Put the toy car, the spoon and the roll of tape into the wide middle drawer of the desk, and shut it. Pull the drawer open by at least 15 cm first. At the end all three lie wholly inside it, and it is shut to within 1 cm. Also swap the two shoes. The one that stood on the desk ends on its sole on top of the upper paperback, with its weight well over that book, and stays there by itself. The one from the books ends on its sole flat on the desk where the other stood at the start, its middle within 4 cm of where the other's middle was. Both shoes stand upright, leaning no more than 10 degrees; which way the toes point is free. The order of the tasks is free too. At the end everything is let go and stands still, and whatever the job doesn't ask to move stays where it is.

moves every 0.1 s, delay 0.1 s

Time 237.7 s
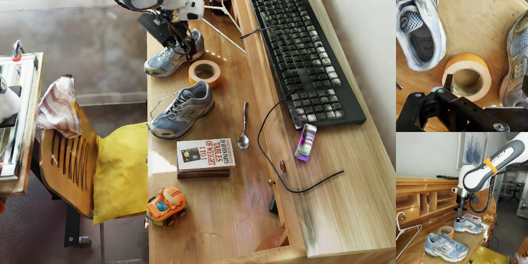C556 R485717465509599505439502579088e376596448

R507501420506493496500
R507502435506494497500
R507501449505495497500
R507500474504496497500
R506499493503496498500
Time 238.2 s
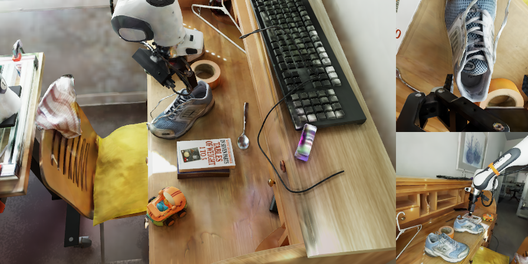C556 R486717436512599509435501576088e375595440

R505499505503497499500
R505499509503497499500
R505499508503497499500
R505499508503498499500
R505499505
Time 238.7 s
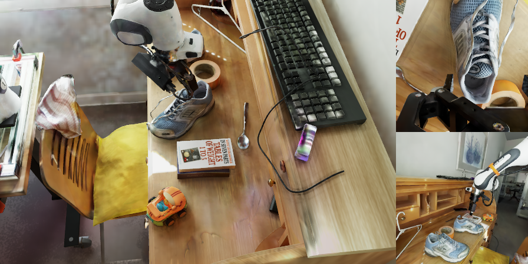C556 R486717438512599510434500575088e375595439

R505499503
R504500500
R504500499
R503501498
R502501499
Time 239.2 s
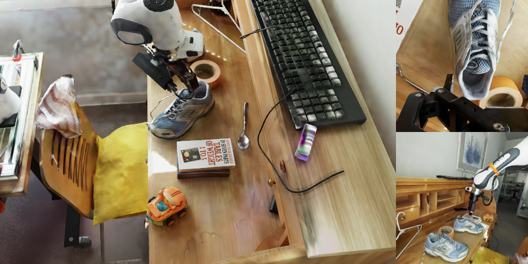C556 R487717438513598512433500575088e375595439

R502502500
R501502500
R501502500
R501502500
hold
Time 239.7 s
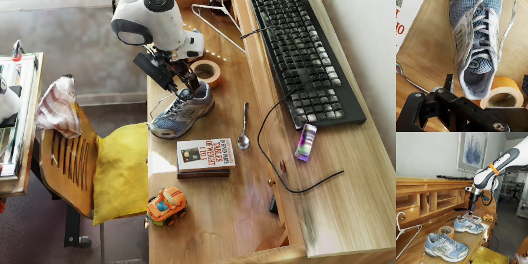C556 R487717438513598512433500575088e376595439

hold
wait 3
R498511501500502500500
R497522503500504500500
R500537504500504500500
R502548506499504500500
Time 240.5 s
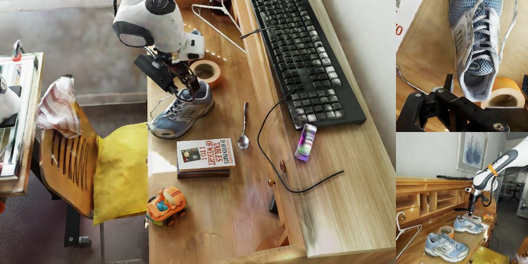C556 R487723439513598512434499575088e379598439

R504552506499503500500
R505551506499503499500
R507541505
R508530504
R508516503
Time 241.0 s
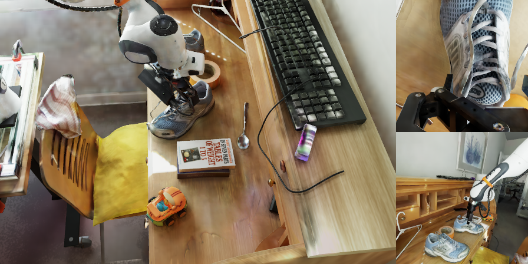C556 R488740440512599511436499576088e386604439

R507506502
R505500501
R503498501
R502498501500501499460
R501499501500501499460
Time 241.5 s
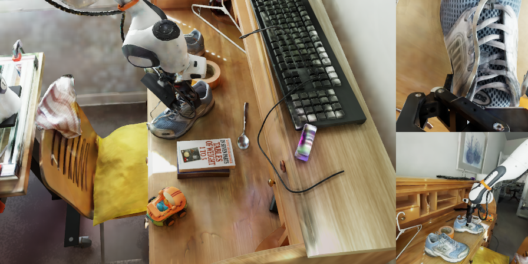C556 R489741441513599511436500577086e388606439

R500499501500501500460
R499500501500501500460
R498501501500501501460
R498501501500500500460
R498501501500500500460
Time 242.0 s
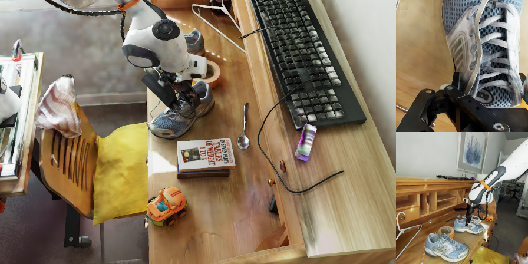C556 R490740440514598511437500577073e387606440

R498501501
R498501501
R498501501
R498501501
R502488500
R506475500
R506462497500504501490
R505450493500507502490
R506436479499512502490
R507428466498515503490
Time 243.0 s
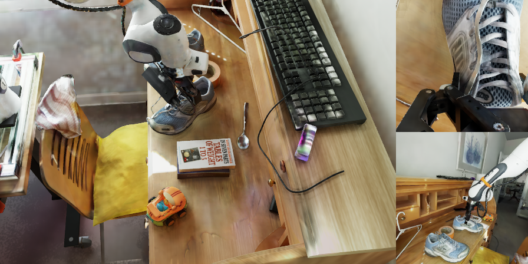C556 R491733441514598512442499581073e385604439

R513429449497519503490
R519433437497521503490
R526446426497522503490
R530458420497523503490
R533477418497522503490
